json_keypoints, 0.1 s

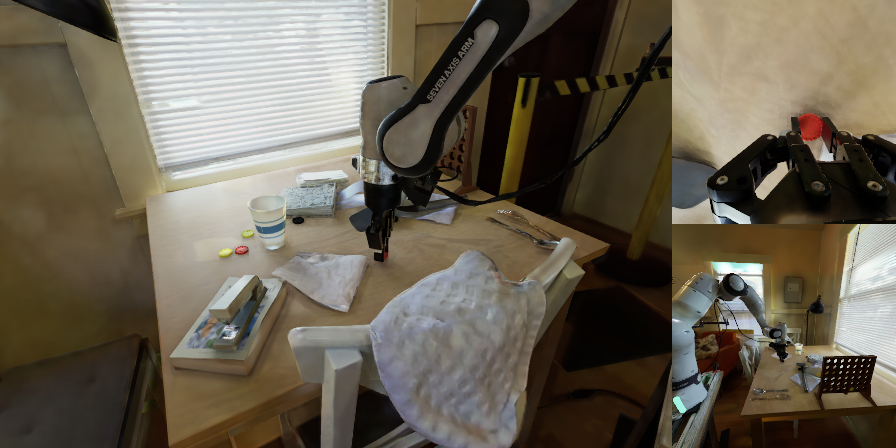R 570 223 21, 1 1 -100, -38 93 1, 29. Camera 167 734 441, 64 -61 -47, -71 -70 -6
{"arm": {"points": [569.3, 221.1, 141.4, 579.3, 199.7, 21.2, 560.7, 245.4, 21.6]}}

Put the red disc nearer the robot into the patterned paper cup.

{"arm": {"points": [564.5, 218.5, 178.7, 567.6, 208.9, 58.7, 560.1, 227.4, 58.7]}}
